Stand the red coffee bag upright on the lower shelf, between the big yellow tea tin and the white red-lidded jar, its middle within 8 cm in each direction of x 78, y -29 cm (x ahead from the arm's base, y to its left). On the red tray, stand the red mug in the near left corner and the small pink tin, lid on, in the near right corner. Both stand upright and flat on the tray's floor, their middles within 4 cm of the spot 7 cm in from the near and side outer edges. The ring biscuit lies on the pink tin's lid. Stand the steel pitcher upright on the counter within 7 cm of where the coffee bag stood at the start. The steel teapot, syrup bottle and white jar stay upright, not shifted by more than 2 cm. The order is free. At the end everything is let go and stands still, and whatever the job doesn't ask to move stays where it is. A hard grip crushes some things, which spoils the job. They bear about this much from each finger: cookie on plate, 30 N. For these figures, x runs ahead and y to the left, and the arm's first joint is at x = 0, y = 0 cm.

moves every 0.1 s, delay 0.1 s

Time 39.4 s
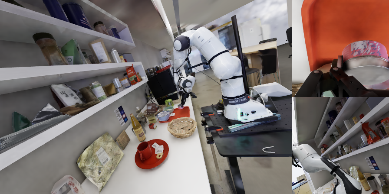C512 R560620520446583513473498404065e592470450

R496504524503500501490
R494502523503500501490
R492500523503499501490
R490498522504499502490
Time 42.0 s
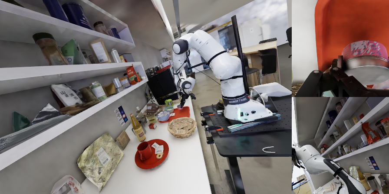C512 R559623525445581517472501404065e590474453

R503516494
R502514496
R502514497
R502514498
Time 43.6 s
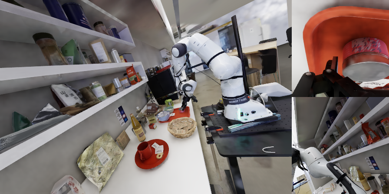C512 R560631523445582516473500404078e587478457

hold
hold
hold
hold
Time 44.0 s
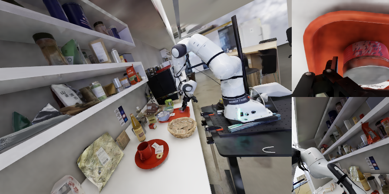C512 R561632523445582516473500404078e587478457

hold
hold
hold
hold
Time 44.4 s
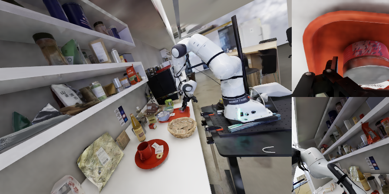C512 R560632523445582516472500404078e587478457

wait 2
R502493499
R504487499
R504475494500499500500
R505463488499498499500
R497460477498497497500
R488459467497496495500
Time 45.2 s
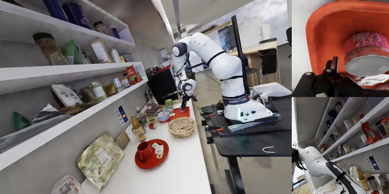C512 R560628523444582515472499404078e588476455

R482465463496496495500
R476471459495495494500
R474477458495495493500
R473480459495495493500
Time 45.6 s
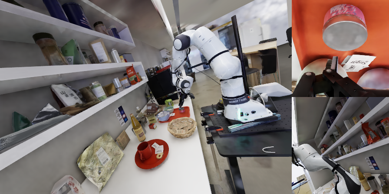C512 R553618516446584510475496403078e591469447

R481484466497496494500
R481485467497496494500
R481484467497496494500
R477483464496496493500
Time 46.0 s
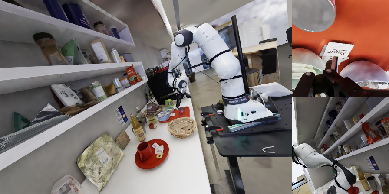C512 R543615507449586504478492403078e590466441

R481485470498497494500
R480485469498498494500
R479485467498498494500
R477485465497498494500
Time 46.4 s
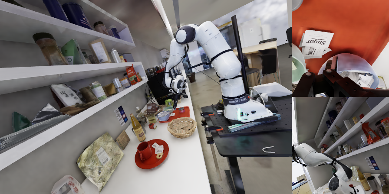C512 R535611499453588500480489403078e590463436

R482486470499498495500
R481487470499498495500
R481487469499499494500
R477487466498499494500
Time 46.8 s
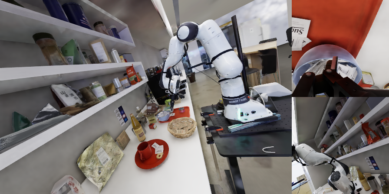C512 R526608491456590496481486403078e590462432

R482489471499499495500
R481489470500499495500
R480490470500500495500
R477489467500500495500
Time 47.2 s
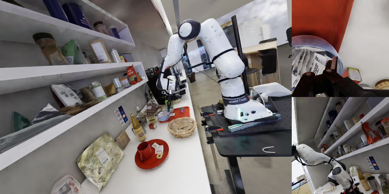C512 R517605482460591493481484403078e589461428

R481490473500500496500
R479491472500501496460
R477491472500501496460
R473491470501501496462
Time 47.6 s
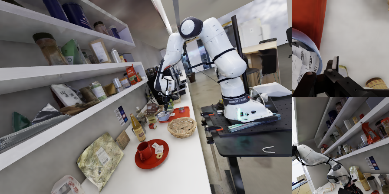C512 R510603473463592491480482404071e589461425

R476492476501501496471
R475493475501502497481
R473495474501503497490
R470496471501503497500
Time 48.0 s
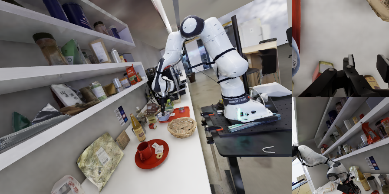C512 R501601465466593490477481404037e587461422

R474498477502502497500
R473500476502502497500
R471502476502503496500
R467504473502504496500
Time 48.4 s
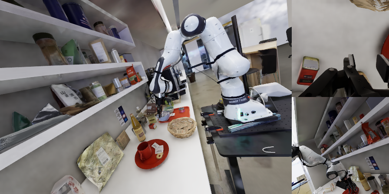C512 R493599456467594490474481405037e586461419

R472505478502503497500
R471506478502504497500
R470507478502504497500
R467507475503505496500
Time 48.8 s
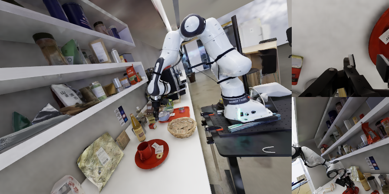C512 R485598446469595490470481407037e582462416

R472507480503504497500
R471508478503504497500
R470509477502504497500
R467509474503505497500
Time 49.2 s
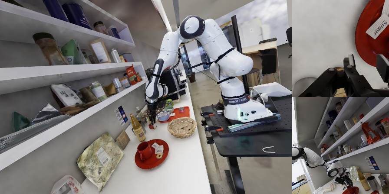C512 R477599438471595492465481408037e578464413

R472509479503504497500
R471510477502504497500
R470510476502505497500
R469510475502505496500
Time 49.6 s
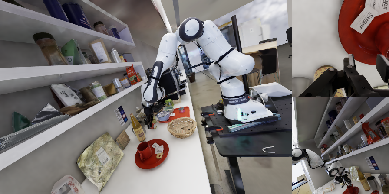C512 R468599429471596494459482410037e573467409

R473510479502504496500
R477513482502504497500
R481515487503503497500
R484516490503502497500
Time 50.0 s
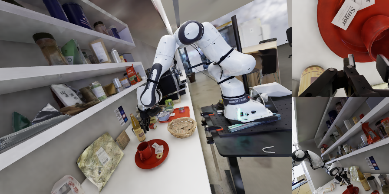C512 R460601421472596495454482413037e569471405

R486515491503502497500
R488513493503501497500
R491511495502501497500
R493511497502500497500
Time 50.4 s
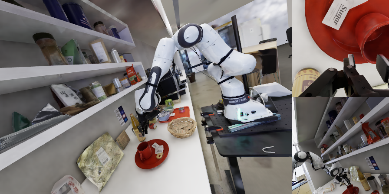C512 R456604418473596496452483414037e565474403

R495512498502500497500
R496513499503499497500
R497514498503499497500
R498511499503499498500
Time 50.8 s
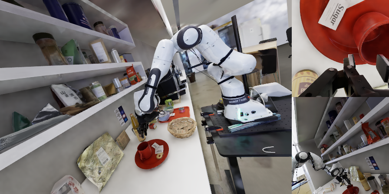C512 R455606417474596496451483415037e563475402

R498509500502499498500
R499506501
R499505501
R499504501
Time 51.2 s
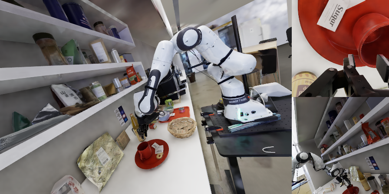C512 R454607417474597497451484415037e562477401

R500504501
R500504501
R500503501
R500502500
hold
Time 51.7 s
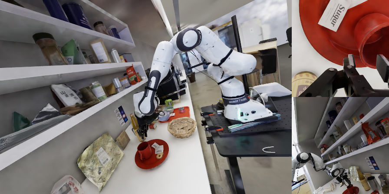C512 R454608417475597498451485414037e562477401

hold
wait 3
R501504500
R501508499
R500515498
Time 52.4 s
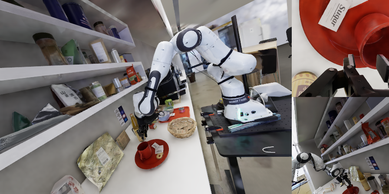C512 R454609417476597498451486414037e561478401

R499520497
R497520497
R495519497
R493516498
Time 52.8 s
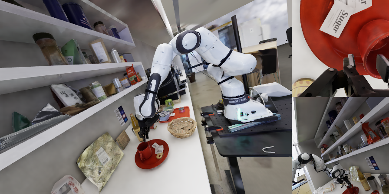C512 R456613416478597498451487414037e559480400

R493513499499501503500
R492511499499501503500
R493509500499502503500
R493509500498502503500
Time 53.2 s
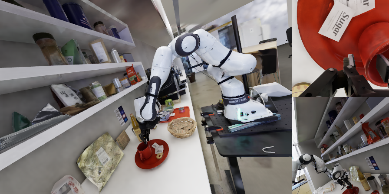C512 R455617416478598499452488413037e557482400

R493509499498501503500
R493507499498501503500
R494505500498501503500
R494502500498501503500
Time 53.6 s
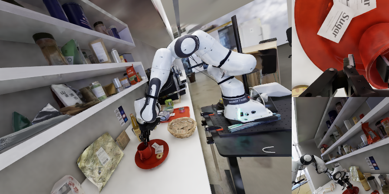C512 R455619416478598499451489413037e556484400

R495501500498501503500
R495501499498501503500
R496501499498501503500
R497501500499501502463
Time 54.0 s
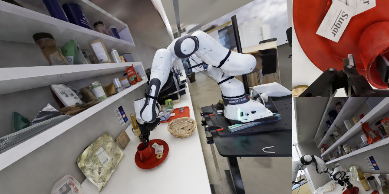C512 R454620416477597499451487414037e556484400

R498501500500500502463
R499500500500499501464
R500500499500499501474
R501500500500499500484
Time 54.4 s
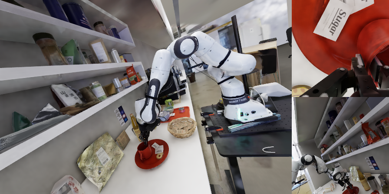C512 R453620416475597498450486414011e555484401

R501500501500499500493
R501500501500500500493
R501500501500500500493
hold
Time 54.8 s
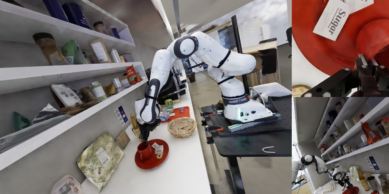C512 R453620416475597498451486414007e555484401

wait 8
R501495500
R501490500
R504478503
R506466505500499500493
R516457515500496500493
R526452523500493499493
R535455529499492498493
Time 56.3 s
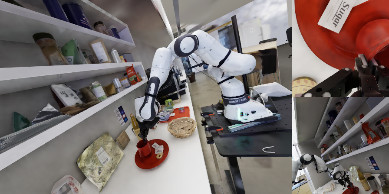C512 R453615419473596499452485413007e558481402

R540461533499492498493
R541466532499492498493
R533474519499493498493
R532476516499493498493
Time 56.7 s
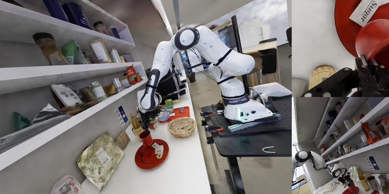C512 R461607432474597497457486411007e565474408

R531476516499492499493
R533475521499492499493
R528476517498494499493
R528475519498494499493
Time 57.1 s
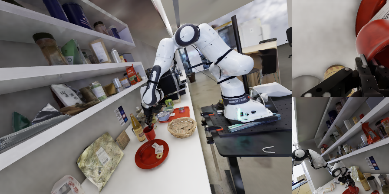C512 R469604440475597496463487408007e570470413

R529474519498494499493
R531473522498493500493
R526476516498494500493
R527476517498495500493
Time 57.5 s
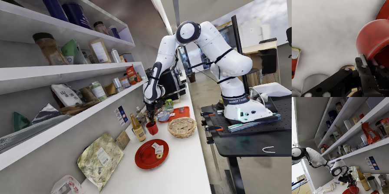C512 R476600449476597495468487406007e575466416

R528476518498495500493
R531475521498494500493
R526478516498495500493
R527477518498496500493
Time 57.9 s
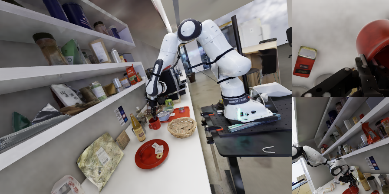C512 R484597458476597494473487405007e580464419

R529478520498496500493
R532478523498495500493
R526480518498496500493
R527480519498497500493
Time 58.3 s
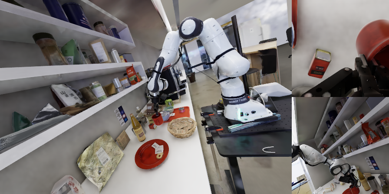C512 R492595466477597493476487404007e585462421

R528481519498496500493
R532481523498496500493
R526482517498497501493
R528484518498497501493
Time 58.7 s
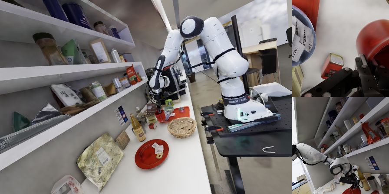C512 R500593475477597492479487403007e589460423

R530486518498497501493
R533487521498497501493
R526487515498498501493
R528489515498498501493
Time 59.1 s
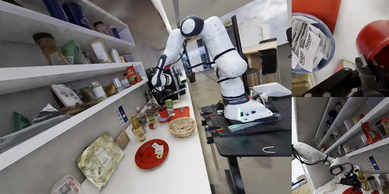C512 R509592483478597492482488402007e592459425

R529491514498498501493
R533493517497497501493
R526492512497498501493
R527495512498499502493
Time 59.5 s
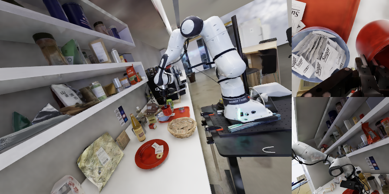C512 R518593490479597491484487402007e594459427

R528498512
R533502514498499502493
R526500511
R526503511
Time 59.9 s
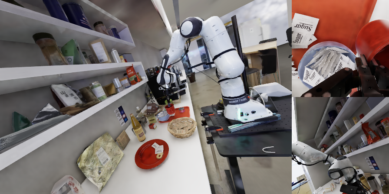C512 R528596496478597490485487402007e596459429

R527508511
R530512512499499501493
R524510511
R521511511
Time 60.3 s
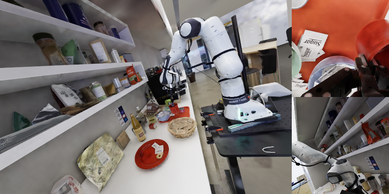C512 R538600499478597489486485402007e597459431

R517510510
R515509509
R513508509
R511505508
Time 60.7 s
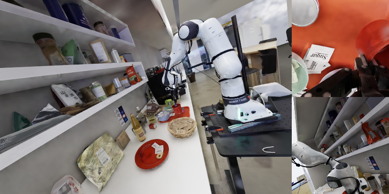C512 R544604501478597488487485402007e596460433

R507503507
R505501506
R504500506
R504500505
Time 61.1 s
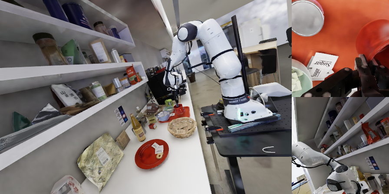C512 R548607503478597488487485402007e595461435

R504500505
R504500505
R502499505
R500497504
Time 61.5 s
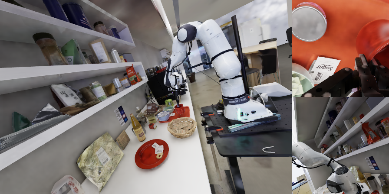C512 R550608504478597488487485402007e595462436

R498496503
R496495503
R496495503
R496495503
R496495502
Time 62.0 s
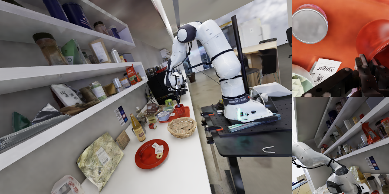C512 R551609504478597488487485402007e595462436

R496495502
R496495501
R497495501
R497496500
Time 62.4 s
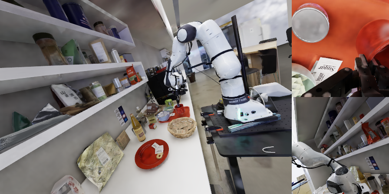C512 R550608505478597489486485402007e595462436

R498497499
R499498499
hold
hold
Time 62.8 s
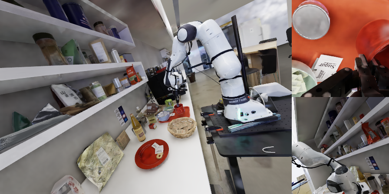C512 R550608505477597489487486402007e595462436

hold
R501500498
R501500498
R500500498
R500500498
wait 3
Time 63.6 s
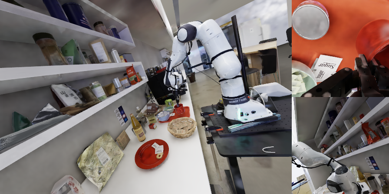C512 R550608505477597489487485402007e595462436

hold
R501504500
R501509500
R501517500
R502523500
R502527500
R503524503501497499493
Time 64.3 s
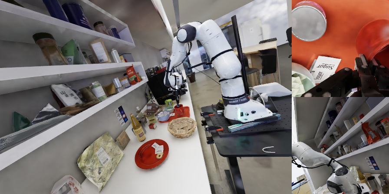C512 R549609503476596488485484402007e594462437

R503523506502497499493
R502520508502498499493
R501519510503498499493
R501519510503498499493
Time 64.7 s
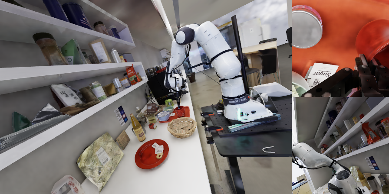C512 R550613502477596487486483402007e592464438

R500518510503498500493
R501518510
R501517510
R501515510
